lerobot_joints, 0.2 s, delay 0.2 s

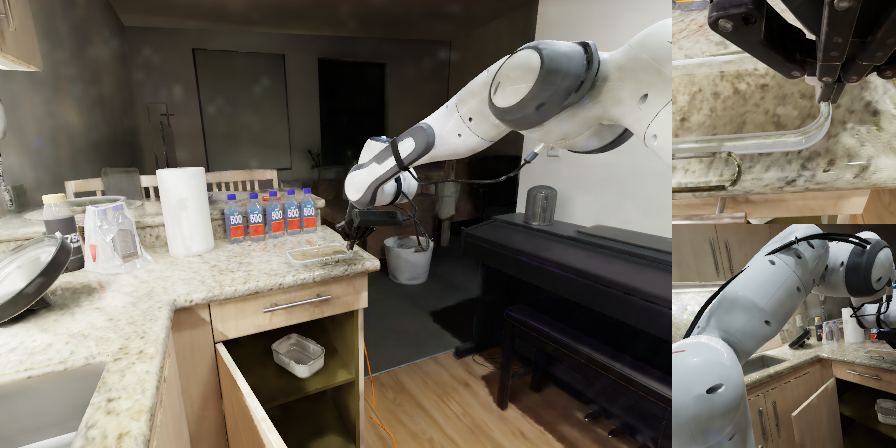R joints -19 50 21 -77 -17 148 12, 842 -33 44, 42 6 -91, -9 -99 -11, 3. Camera 9 418 356, 87 -42 -25, -44 -90 -3
{"j1.pos": -18.8, "j2.pos": 50.0, "j3.pos": 21.2, "j4.pos": -76.6, "j5.pos": -16.8, "j6.pos": 147.9, "j7.pos": 11.9, "grip.pos": 4}

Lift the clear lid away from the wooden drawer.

{"j1.pos": -18.0, "j2.pos": 55.3, "j3.pos": 20.9, "j4.pos": -69.1, "j5.pos": -16.7, "j6.pos": 145.7, "j7.pos": 10.0, "grip.pos": 0}
